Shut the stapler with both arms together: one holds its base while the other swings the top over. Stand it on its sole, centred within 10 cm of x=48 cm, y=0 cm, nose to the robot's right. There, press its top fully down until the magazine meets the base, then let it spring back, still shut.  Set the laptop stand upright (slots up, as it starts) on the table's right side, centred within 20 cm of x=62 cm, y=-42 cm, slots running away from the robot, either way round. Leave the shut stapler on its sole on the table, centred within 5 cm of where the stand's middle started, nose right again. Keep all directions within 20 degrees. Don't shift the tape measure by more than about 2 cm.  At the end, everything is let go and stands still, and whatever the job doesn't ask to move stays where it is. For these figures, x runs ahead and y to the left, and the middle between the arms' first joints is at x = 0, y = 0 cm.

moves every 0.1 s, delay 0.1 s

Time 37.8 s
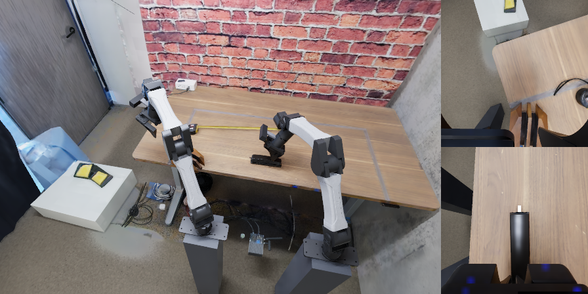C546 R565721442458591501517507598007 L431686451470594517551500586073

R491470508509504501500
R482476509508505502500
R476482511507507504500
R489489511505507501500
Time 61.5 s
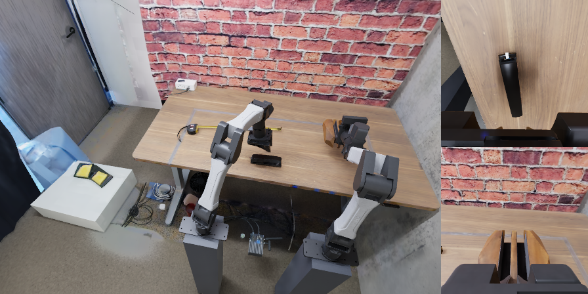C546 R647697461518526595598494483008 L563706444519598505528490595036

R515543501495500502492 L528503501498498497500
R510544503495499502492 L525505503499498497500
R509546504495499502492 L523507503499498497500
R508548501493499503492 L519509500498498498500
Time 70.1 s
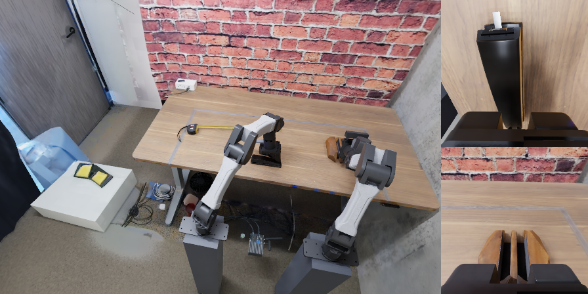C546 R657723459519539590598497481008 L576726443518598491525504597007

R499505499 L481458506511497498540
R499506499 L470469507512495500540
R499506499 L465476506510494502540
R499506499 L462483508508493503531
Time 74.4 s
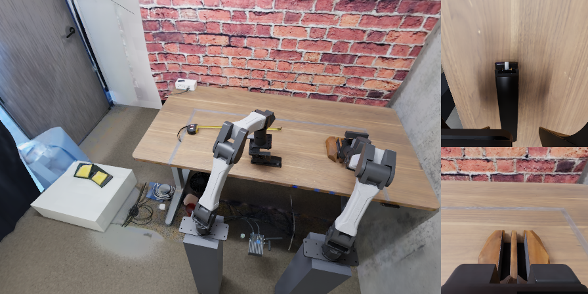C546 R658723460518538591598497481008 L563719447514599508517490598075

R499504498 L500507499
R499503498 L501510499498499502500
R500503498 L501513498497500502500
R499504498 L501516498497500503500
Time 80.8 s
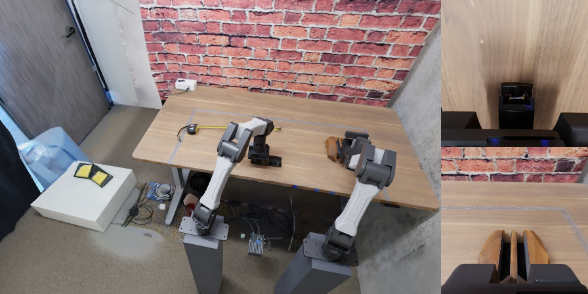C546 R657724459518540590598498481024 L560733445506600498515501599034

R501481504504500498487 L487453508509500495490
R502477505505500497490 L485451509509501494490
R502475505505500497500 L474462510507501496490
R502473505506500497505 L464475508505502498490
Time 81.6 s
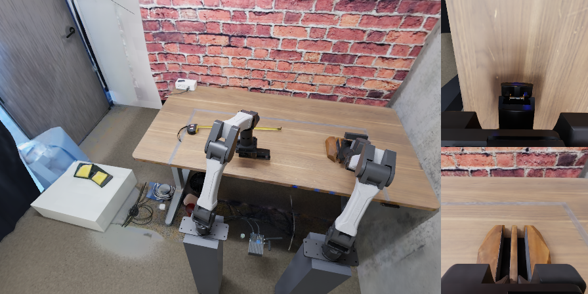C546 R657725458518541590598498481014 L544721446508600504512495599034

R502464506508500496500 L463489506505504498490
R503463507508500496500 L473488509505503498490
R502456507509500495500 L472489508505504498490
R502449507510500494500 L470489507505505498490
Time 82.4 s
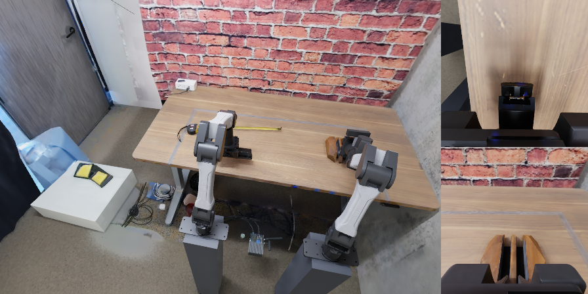C546 R657718459519536592598497481014 L521721447507600505513494599034

R500434504513500493500 L462491507505504499490
R501441504512500494500 L472490508505504499490
R500444503511500494500 L472490508505505499490
R500447502511500494500 L469490507505505499490
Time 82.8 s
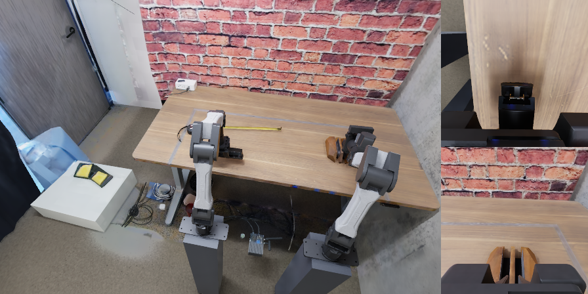C546 R657708459520529594598495481014 L510722448506600505513494599034

R499443501512500494500 L461491507505504500490
R499448501511500494500 L470491507505504499490
R499450500510500495500 L471491506505504500490
R499454500509500495500 L468491506505505500490
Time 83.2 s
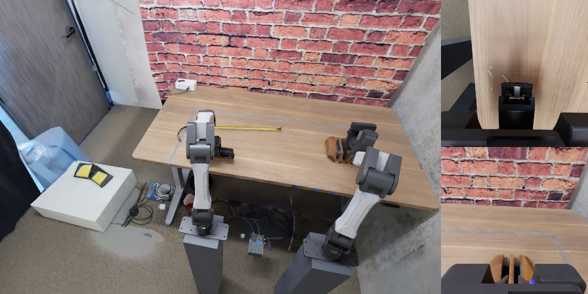C546 R657702459521524595598494480014 L499722448506600505513494599034

R498453500510500495500 L461492507505505500490
R498456500509500495500 L469492507504504500490
R499461500508500496500 L469492508504504500490
R499466500507500496500 L467492509504505500490
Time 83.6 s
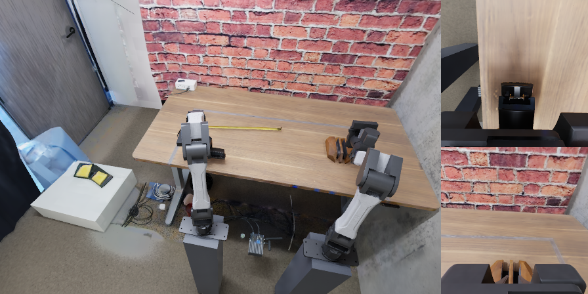C546 R657697459521521596598493480014 L487722448505600506513493599034

R499468500507500496500 L460493511504504501490
R499468500507500496500 L468493512504504501490
R499468500507500497540 L468496513503504500490
R499468500507500497540 L465500511501505500490
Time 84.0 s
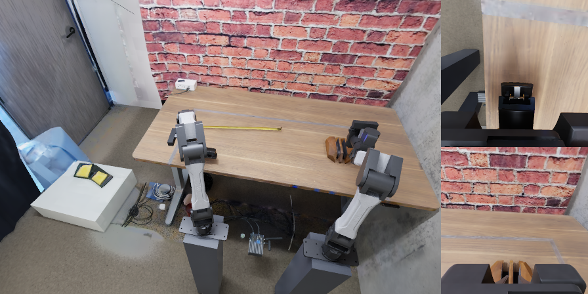C546 R657697459521521596598493480021 L477721448504600508513491599034

R499468500507500496540 L459501512501504500490
R499468501507500496523 L457506511500504500490
R499468500507500496510 L462508511500504500490
R499468500507500497500 L469510510500505500490
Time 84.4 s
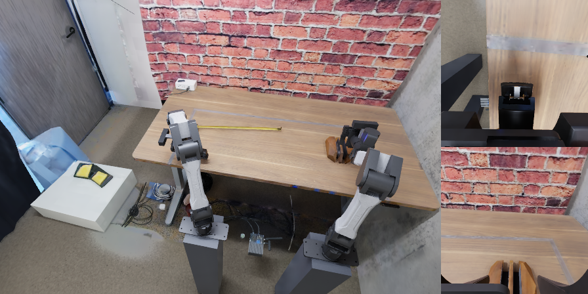C546 R657697459521521596598493480072 L466723449504600506514493599034

R499468500507500497500 L478513507499504499490
R499468500507500496500 L485513507498504499490
R498468501507500496500 L489512507498503499490
R499468500507500496500 L491510508499503499490
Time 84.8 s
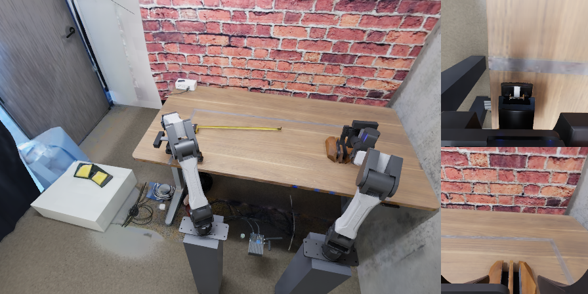C546 R657697459521521596598493480072 L460728448505600502515497599034

R499468500507500497500 L491506508
R499468500507500497500 L491505508500501499490
R499468501507500496500 L492505508
R499468501507500496500 L493507507500501499490
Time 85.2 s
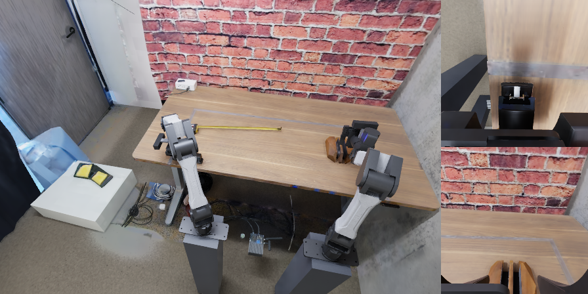C546 R657697459521521596598493480072 L460731448506600499516500599034

R499468500507500496500 L494508507499502499490
R499468500507500497500 L494508506
R499468500507500497500 L494505507
R499468501507500496500 L494502508
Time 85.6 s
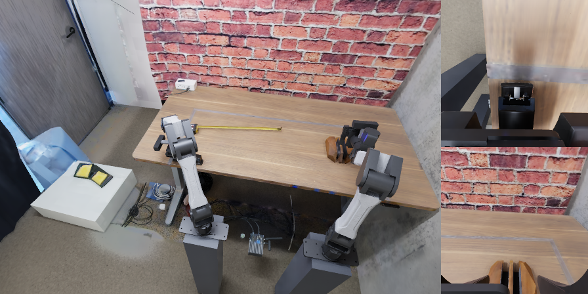C546 R657697459521521596598493480072 L460733447507600497516501599034

R499468501507500496500 L494502508
R499468500507500496500 L494502508
R499468500507500497500 L494502508
R499468500507500497500 L494502508
R499468500507500496500 L495502506
R498468501507500496500 L496502503
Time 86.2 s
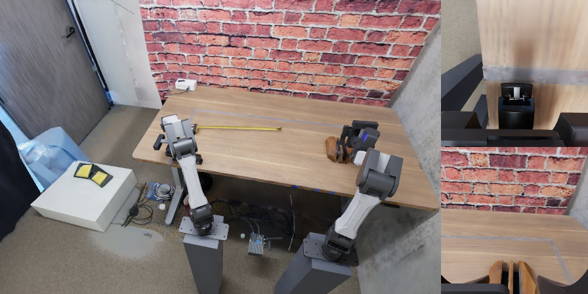C546 R657697459521521596598493480072 L459733449507600498517501598034

R499468501507500496500 L498502501
R499468500507500497500 L498502501
R499468500507500497500 L498502501
R499468500507500496500 L498501501
R499468501507500496500 L499501501
R499468500507500496500 L499502501
R499468500507500497500 L499502501
R499468500507500497500 L499502501
R499468500507500497500
R499468501507500496500 L499502500
R499468501507500496500
R499471501506500497500
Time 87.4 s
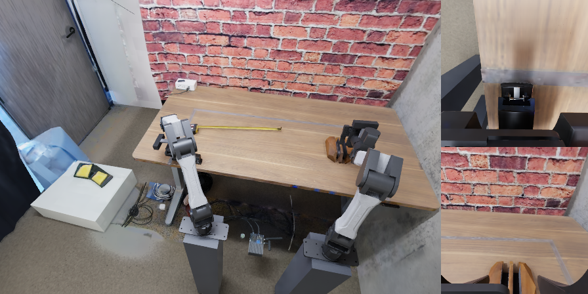C546 R657696459521520596598493480072 L459733449507600498518501598034

R499477501505500497500
R499478501504500497500
R499478501504500498500
R499478501504500498500
R499478501504500498500
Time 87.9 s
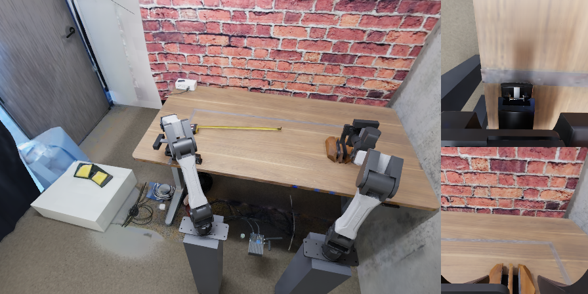C546 R657695459521519596598492480072 L459733449507600498518501598034

R499477501505500497500
R499477501505500497500
R499477501505500497500 L500498500500500500514
R499477501505500497500 L500496501501500501500
R499477501505500497500 L500492502502500501507
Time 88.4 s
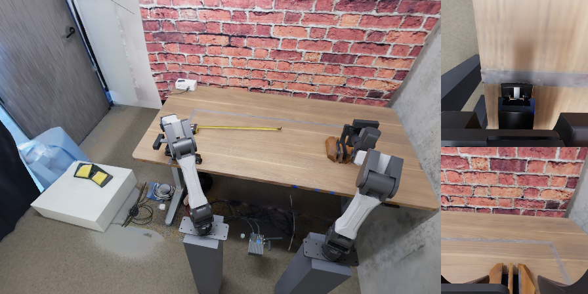C546 R657695459521519596598492480072 L458733449508600498518501598047

R499477501505500497500 L500488502503500502493
R499477501505500498500 L500484504504500502504
R500480501504500498500 L499480505506500503509
R500487502503500499500 L499474506507500503511
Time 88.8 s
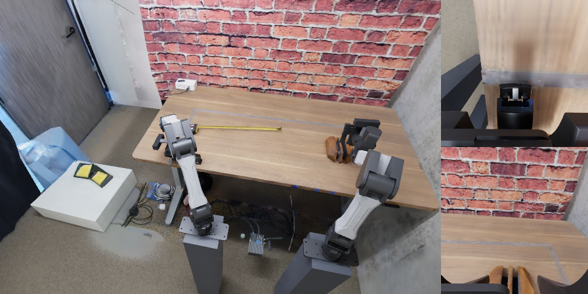C546 R657692459521517596598492480072 L458733449508600498518501598046

R500492502 L498469506509500504507
R500493502 L498463508510500505513
R500493502 L498460508511500505508
R500493502 L498456508512500505516
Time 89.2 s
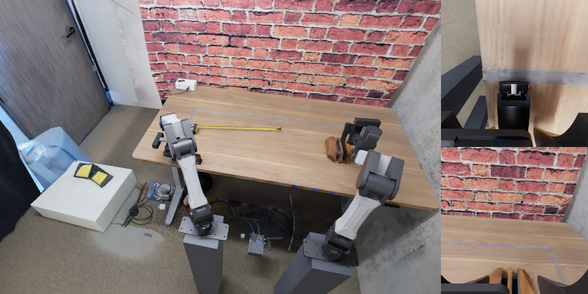C546 R657691459521516596598492480072 L458729450506600502518497598064

R500493502 L498453507513500506510
R500493502 L498444507516500507506
R500494502 L499436506518500508500
R500494502 L500437504517500508500
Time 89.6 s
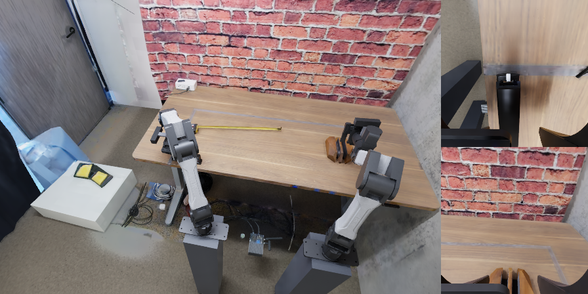C546 R657691459521516596598492480072 L457721452502599510518489598075

R500494502 L501441502516500507500
R500494502 L502451500513500506500
R500494502 L502456499512500505500
R500494502 L502465499509500504500
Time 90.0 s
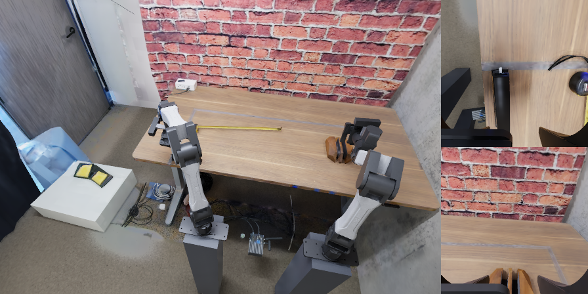C546 R657691459521516596598492480072 L457707453497597524519477596075

R500494502 L502473498507500503500
R500494502 L502478499506500503500
R500494502 L502480498505500502500
R500495502 L502480498505500502500
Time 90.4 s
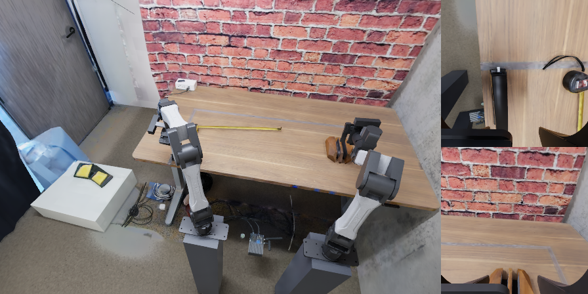C546 R657691459521515596598491480072 L457705453496597525519476595075

R500495502 L502480498505500502500
R501497501 L502480498505500502500
R501498500 L503480498505500502500
L503482498505500502500
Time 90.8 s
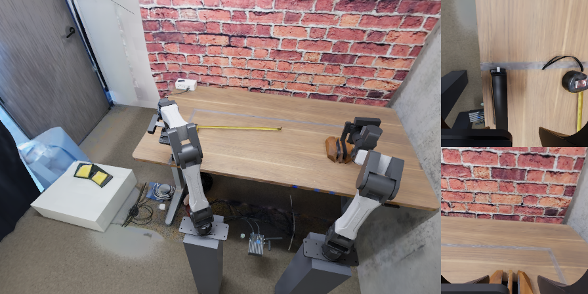C546 R657690459521515597598491480072 L457704453495596526519475595075

L502488499503500502500
L502495499
L502497499
L502497499
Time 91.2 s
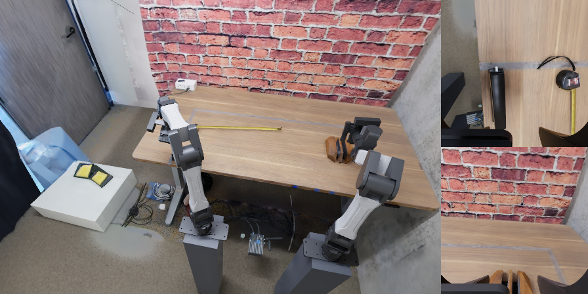C546 R657689459521514597598491480072 L457701453494595529519472594075

L502497499
L502497499
L502497499
L502497499
L502498499
L502499499
hold
L501502499
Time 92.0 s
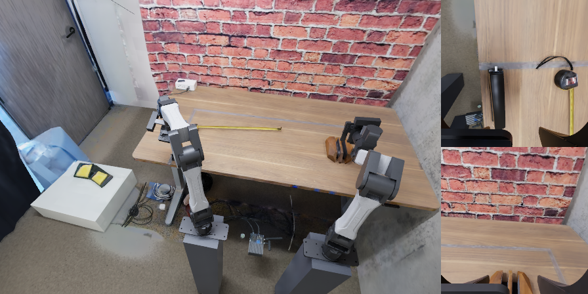C546 R657689459521514597598491480072 L457700453494595530519471594074

L501502499
L501502499
L501502499
L501502499
L501502499
L501502499
L501502499
L501502499
L501502499
L501502499
L501502499
L501502499
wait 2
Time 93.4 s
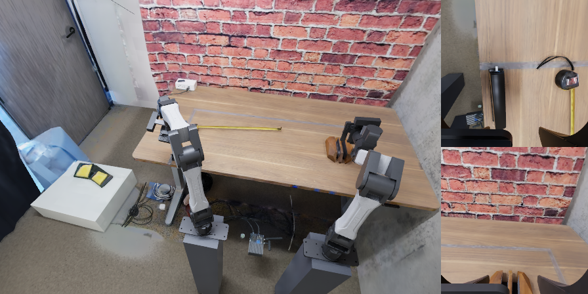C546 R657689459521514597598491480072 L457700452494595530519472594074

done
